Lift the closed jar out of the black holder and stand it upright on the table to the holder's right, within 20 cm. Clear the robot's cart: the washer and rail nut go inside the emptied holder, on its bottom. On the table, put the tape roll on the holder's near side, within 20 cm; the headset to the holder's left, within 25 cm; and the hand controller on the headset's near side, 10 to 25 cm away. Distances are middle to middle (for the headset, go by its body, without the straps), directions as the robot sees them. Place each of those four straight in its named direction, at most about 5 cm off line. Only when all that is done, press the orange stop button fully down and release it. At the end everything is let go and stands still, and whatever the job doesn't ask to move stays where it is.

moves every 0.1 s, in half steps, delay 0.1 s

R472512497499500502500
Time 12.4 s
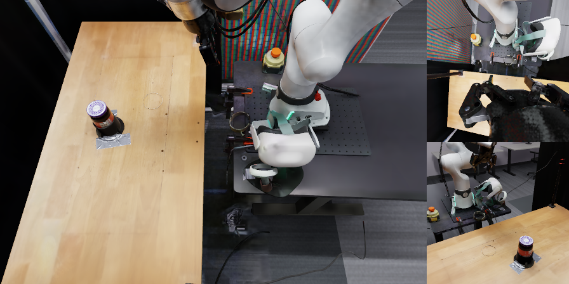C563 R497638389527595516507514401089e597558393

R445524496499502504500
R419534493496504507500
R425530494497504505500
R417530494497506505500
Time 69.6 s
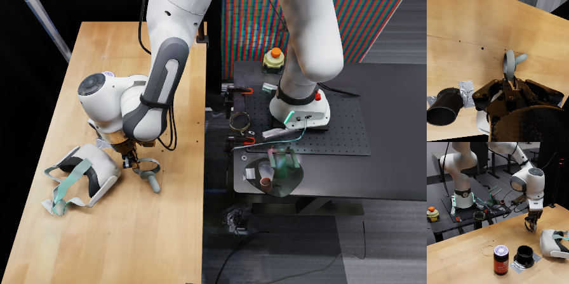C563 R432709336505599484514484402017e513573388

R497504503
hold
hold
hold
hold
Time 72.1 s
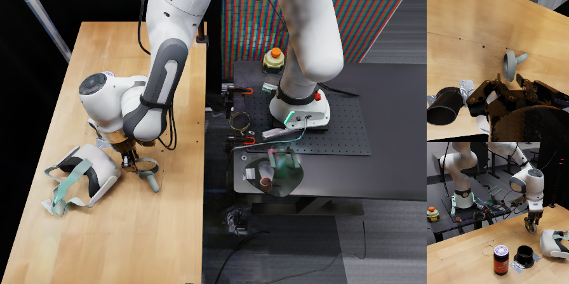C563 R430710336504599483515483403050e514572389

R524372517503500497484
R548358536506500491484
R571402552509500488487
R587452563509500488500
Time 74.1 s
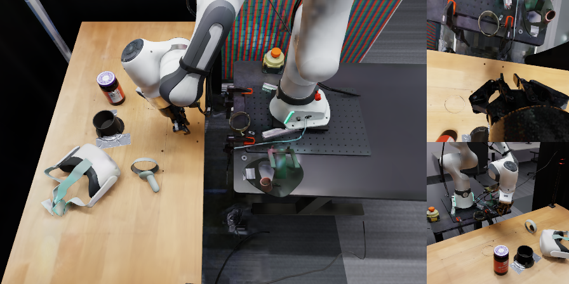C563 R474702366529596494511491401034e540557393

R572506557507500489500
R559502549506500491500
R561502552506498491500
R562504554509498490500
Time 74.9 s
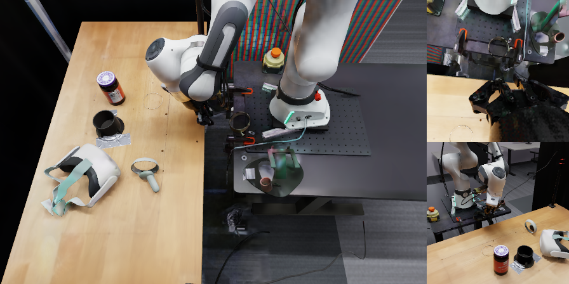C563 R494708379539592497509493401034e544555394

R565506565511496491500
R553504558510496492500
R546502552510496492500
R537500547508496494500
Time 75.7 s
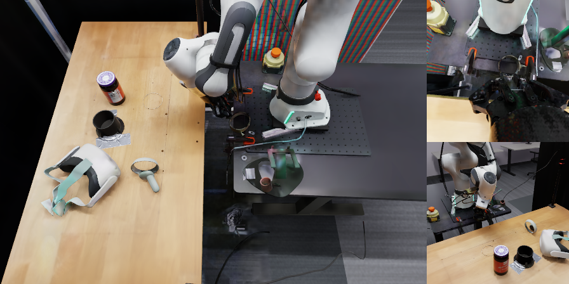C563 R510712390548588501508496400034e546555395

R508496531506496500500
R506496531506496500500
R505496528506496502500
R505496528506496502500
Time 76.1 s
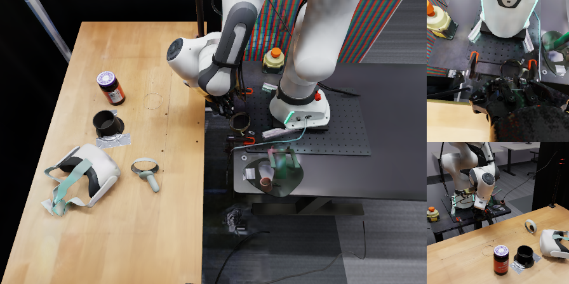C563 R514713392550587501508497400034e546555395

R499496527506496502500
R494496523506494502500
R490494520505496503500
R489494518505496503500
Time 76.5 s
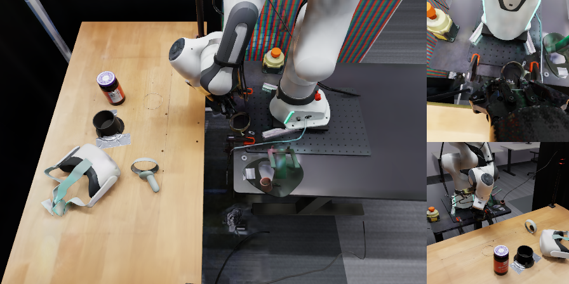C563 R515713393551586502508497400034e546555396

R489494518505496503500
R487494517505496503500
R488494513505498503500
R492496508
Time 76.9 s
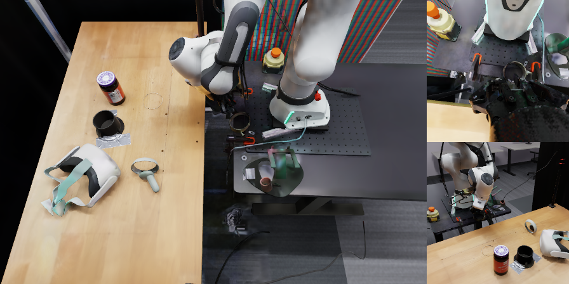C563 R515713394550586503510498401034e547555396

R495498505
hold
hold
hold
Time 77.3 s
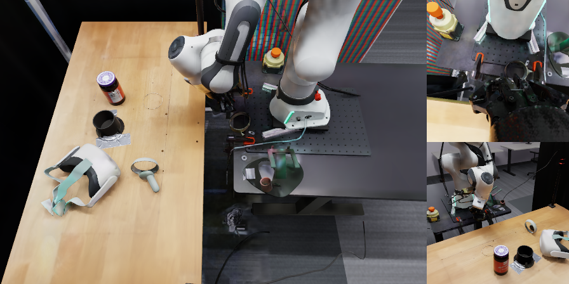C563 R514712396549587505510500401034e548554396

hold
hold
hold
hold
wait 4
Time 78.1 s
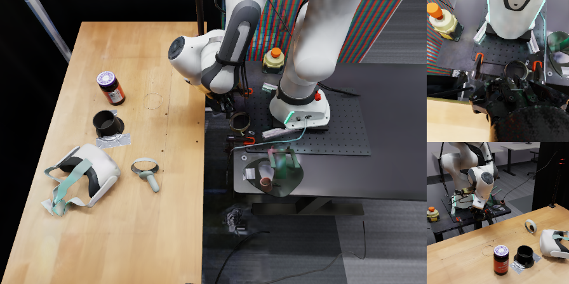C563 R514712395549587505510500400034e547555396

R510522501496500501500
R518538503491500502500
R522544504491500502500
R526548503492500500500
R522544502492498498500
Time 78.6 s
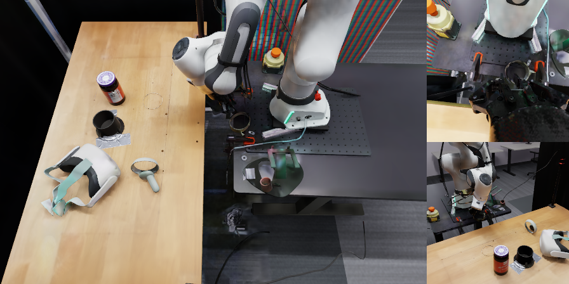C563 R516717396548588503509499400034e545555396

R518538501492498498500
R516534502494498498500
R514530504494498498500
R512526503
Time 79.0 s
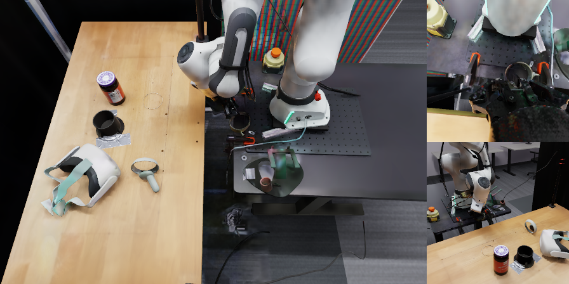C563 R518721396548588502509497400034e540557398

R512524503
R512524503
R512522503
R509516505
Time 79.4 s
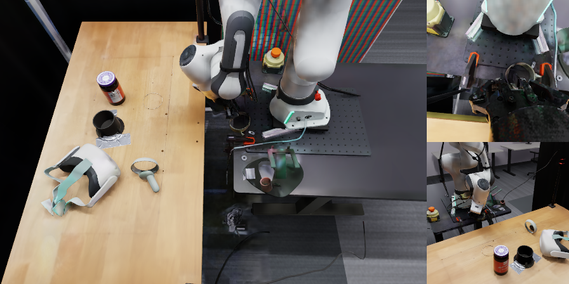C563 R520723396548588502509497400034e537558398

R505512503
R503508503
R501506502
R501506504
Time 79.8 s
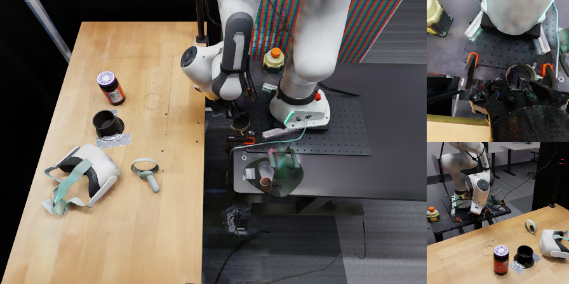C563 R520725396548588501509496400034e535558399

R501506502
R501504502
hold
hold
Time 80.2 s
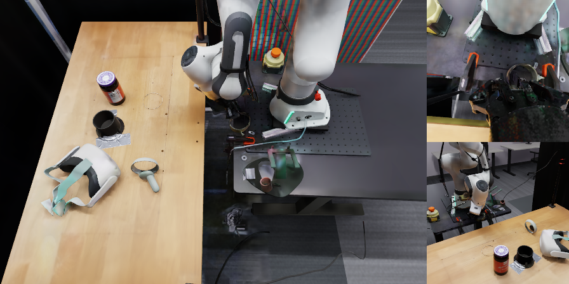C563 R521725396548588501509496400034e535559399

hold
hold
hold
hold
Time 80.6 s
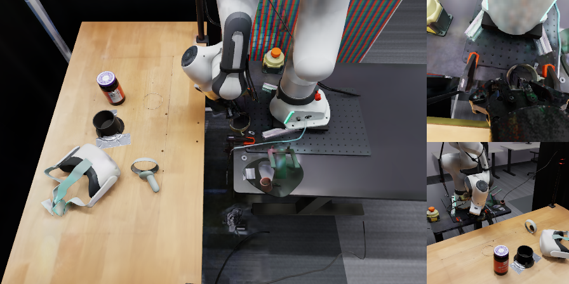C563 R521725396548587500509495401034e534559399

hold
hold
R498500499500500500466
R498500499500500500466
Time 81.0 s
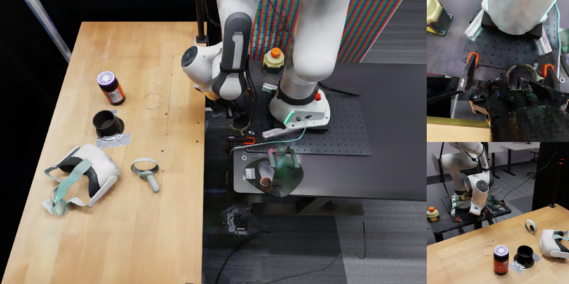C563 R521725396548588500510495401033e534559399

R498500499500500500469
R498500499500500500479
R500500500500500500488
hold
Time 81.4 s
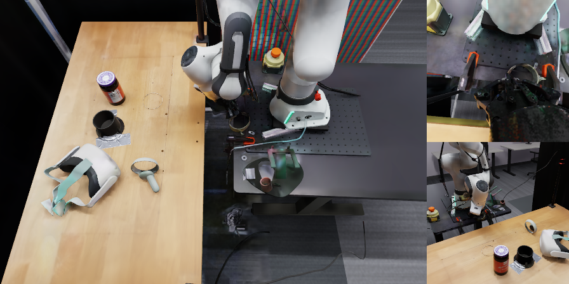C563 R521725396548588500510495401005e534559399

hold
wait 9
R477456500
R452414500
R418386496501500502496
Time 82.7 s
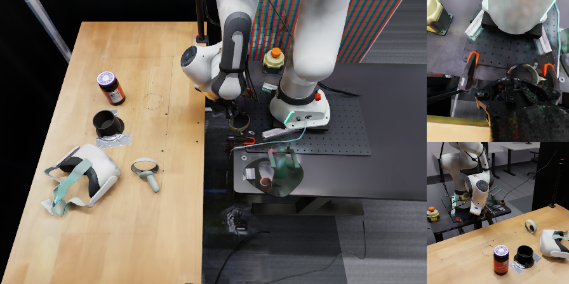C563 R519723396549587501510495401005e537558399

R390372493500502506496
R388398486499502510496
R395430482499502510496
R407460477498502508496
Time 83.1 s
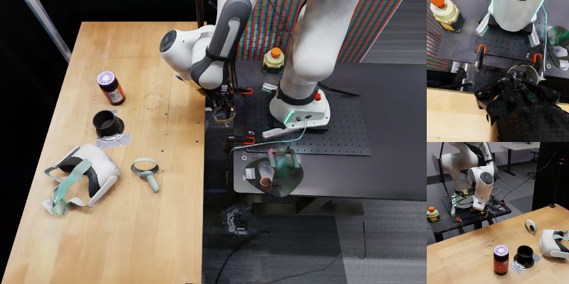C563 R504710397545589502511497401005e545555397

R433480478
R432490475498504501496
R424496473498504501496
R410498472499504502496
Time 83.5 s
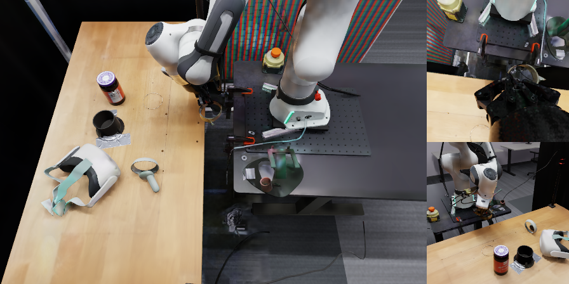C563 R491706396540592502511497401005e544556397

R424498473
R422500475500504500496
R417500478501502502496
R408498479503502503496
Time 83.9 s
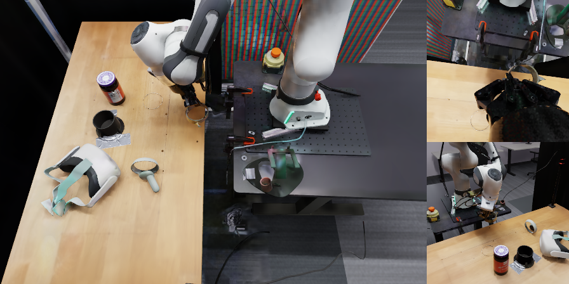C563 R478706393537593501511497401005e538558398

R424498482
R420500480503502503496
R416500481
R408498481503502503496
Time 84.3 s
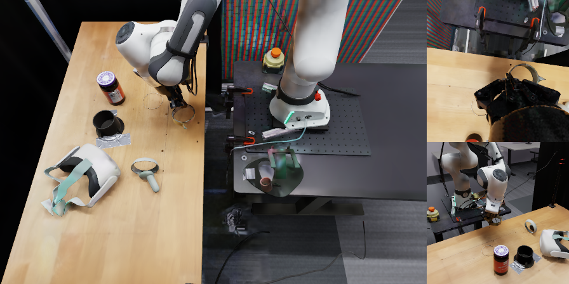C563 R468706392533594501511497401005e532560399

R424500483
R422502483503502503496
R417504484505502503496
R405504483505502503496
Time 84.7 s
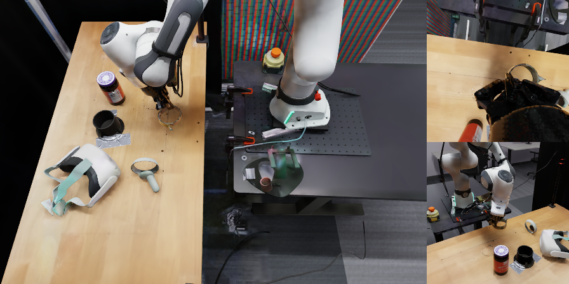C563 R456706390530596501511498401005e526563399

R426502484
R425516486504502501496
R423526487504502501496
R426530490
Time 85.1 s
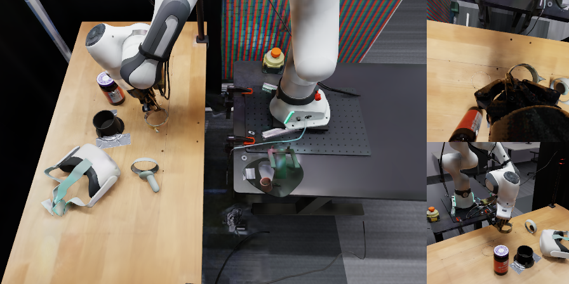C563 R444706388526597501511498401005e520567400

R434544492
R445552496
R455554496505504497496
R464546496
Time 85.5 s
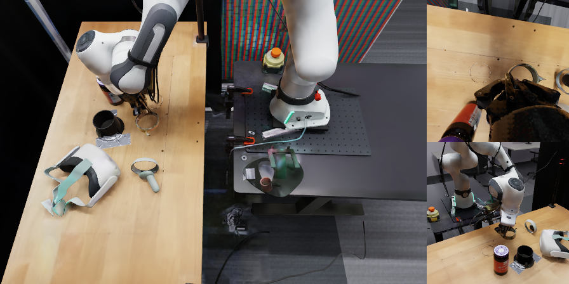C563 R436712388526597501511498401005e512572401

R471540494
R474532495
R477526494
R479524494
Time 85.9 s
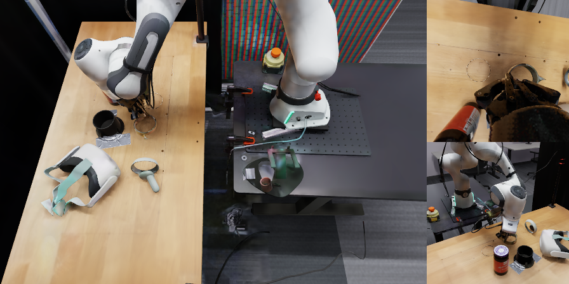C563 R433718388527596501510498401005e507577401

R481522495
R485518496
R486518496
R488518497
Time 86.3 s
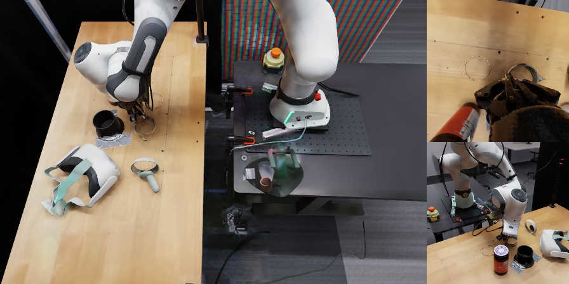C563 R431721388527596501510498401005e505580401

R491514495
R491510495
R491506495
R491502495
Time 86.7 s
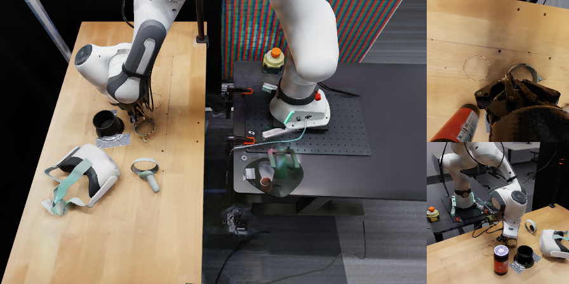C563 R431722388527596501510498401005e504581401

R491502495
R493502496
R493502496
R497502497
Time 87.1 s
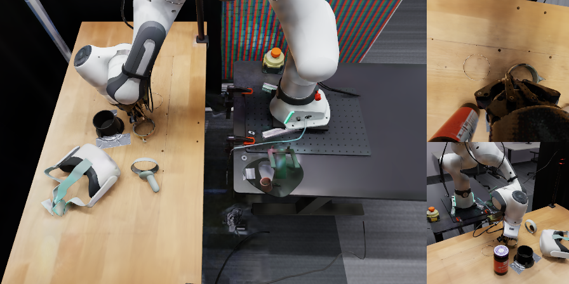C563 R430723388526596502510500400005e504581400

hold
hold
hold
R499498502499500502526
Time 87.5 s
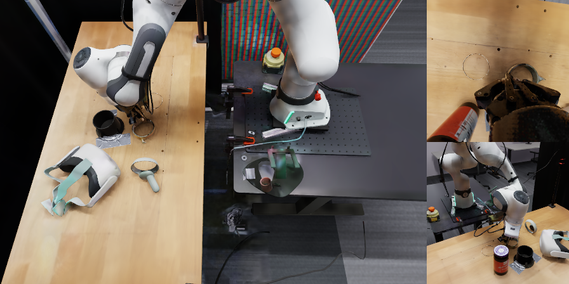C563 R430723388526596503510500400005e504581400

R500498500499498502526
R502498501500498500524
R504498499500500500514
R504498499500500500506
